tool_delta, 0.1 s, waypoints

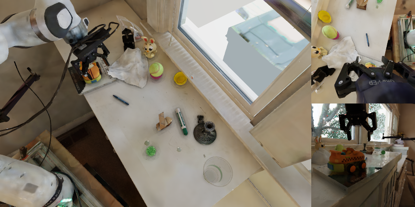R -221 702 503, 29 93 -23, -67 3 -74, 87. Camera 811, 1 89 46, 100 -1 0

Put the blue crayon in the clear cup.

R551506548504513485501
